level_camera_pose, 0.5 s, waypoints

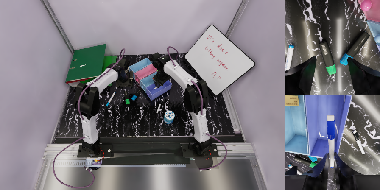R 66 834 575, 7 97 21, 65 11 -75, 9. L -147 874 602, 8 92 39, 100 -8 -3, 60. Camera 955, -4 85 52, 100 4 0
R517709394507597521565511425009 L463719400508592539600492497060

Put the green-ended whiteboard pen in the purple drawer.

R515706398504598519552515416000 L460722398495596527598500518060
